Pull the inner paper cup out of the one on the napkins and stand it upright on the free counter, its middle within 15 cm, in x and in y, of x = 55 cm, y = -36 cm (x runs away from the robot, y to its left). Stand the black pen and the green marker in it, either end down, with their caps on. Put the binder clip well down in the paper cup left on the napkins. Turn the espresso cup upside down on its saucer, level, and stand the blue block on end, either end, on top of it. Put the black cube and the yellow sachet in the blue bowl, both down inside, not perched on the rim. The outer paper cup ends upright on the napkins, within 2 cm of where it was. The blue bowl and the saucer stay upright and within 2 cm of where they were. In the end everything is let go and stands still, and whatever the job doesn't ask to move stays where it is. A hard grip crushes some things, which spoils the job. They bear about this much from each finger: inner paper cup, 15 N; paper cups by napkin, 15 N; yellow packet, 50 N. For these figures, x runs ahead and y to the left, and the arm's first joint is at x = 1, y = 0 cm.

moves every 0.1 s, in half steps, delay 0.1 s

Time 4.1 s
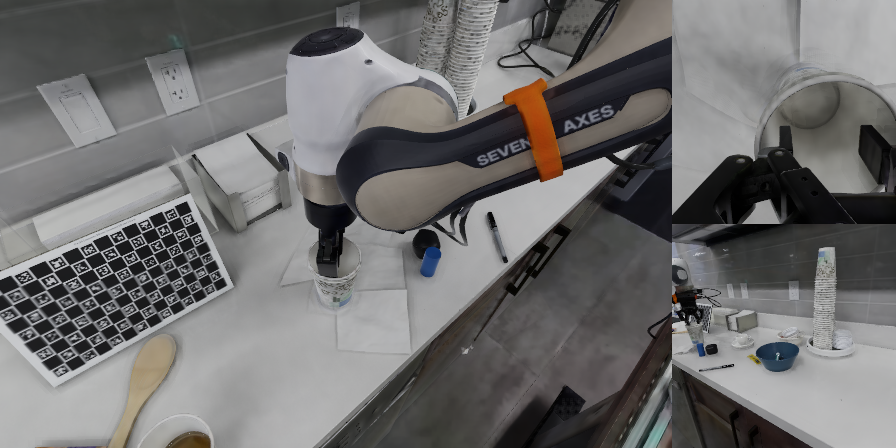C548 R501623336502600500489500401049e610517305

R503532500
R503524500
R503518500
R504516498
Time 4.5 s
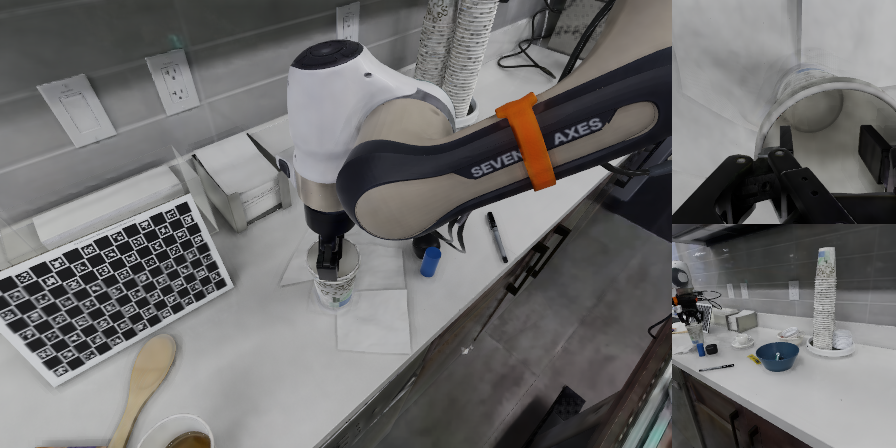C548 R501625337502600500489500401049e609517305

R504514498
R504498498
R504484498
R506466500
R506448500
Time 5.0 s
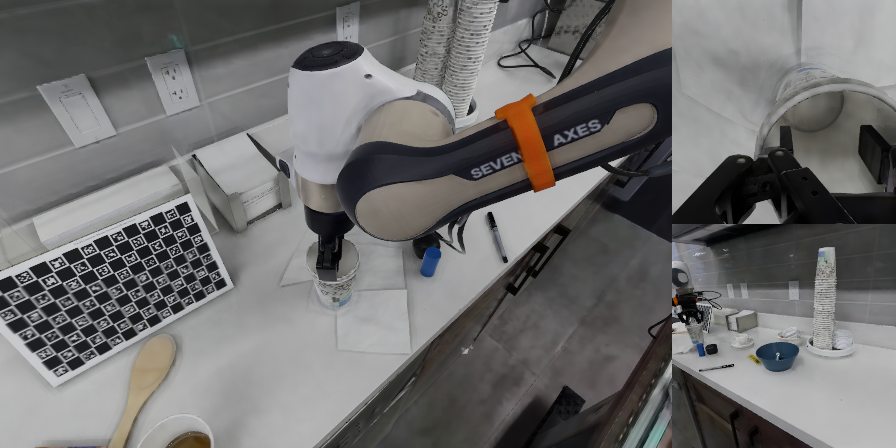C548 R501626337501600500489500401049e609517305

R507416498
R510390498
R511360497
R511344497
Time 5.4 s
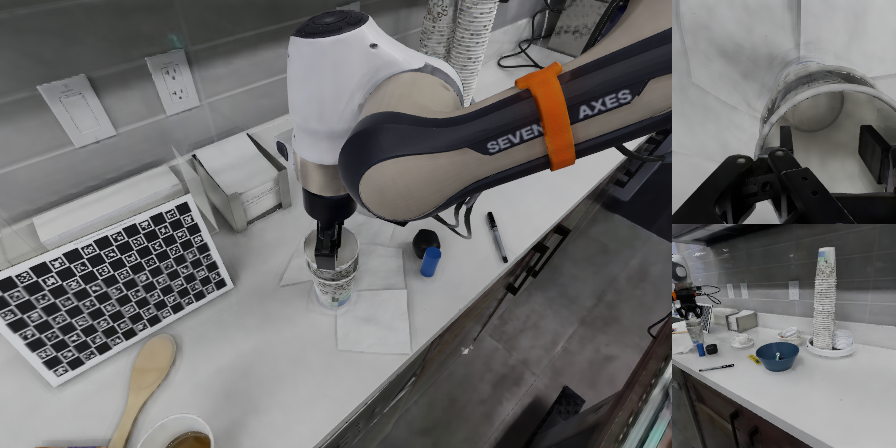C548 R500614337500600500488500401049e612515304

R511352497
R510370495
R510416495
R507456495
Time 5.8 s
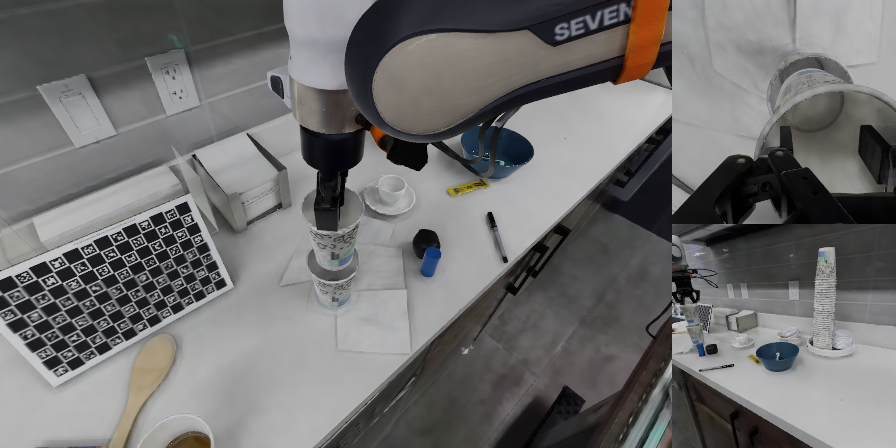C548 R501596337499600501488501401049e616511303

R507484495
R507496495
R507496495
R504496496
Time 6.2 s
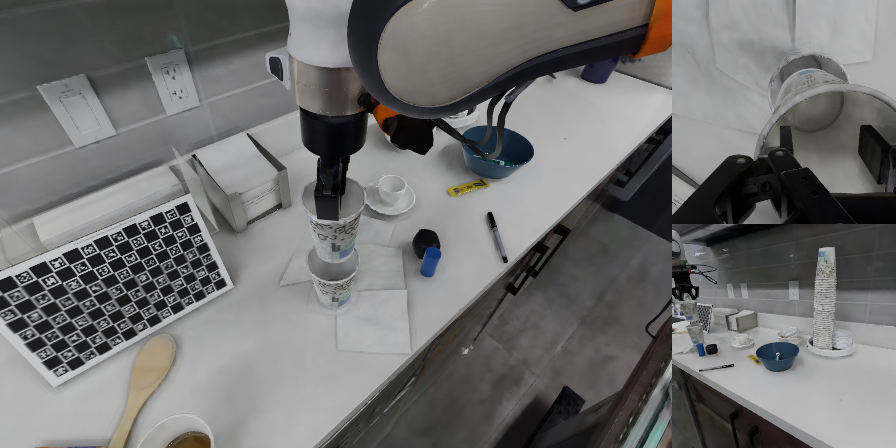C548 R501593337499600501488501401049e617511303

R504496496
R503494497
R501494496
R500494497
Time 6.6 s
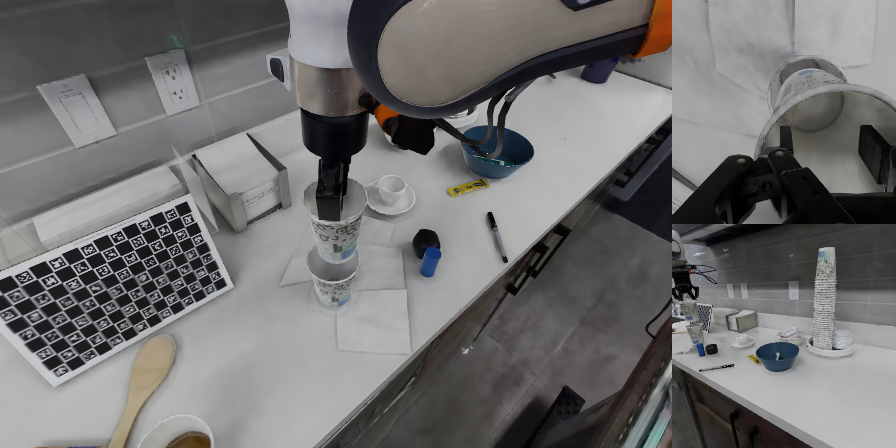C548 R502593337500600500488500401049e617511303

R500496497
hold
hold
hold
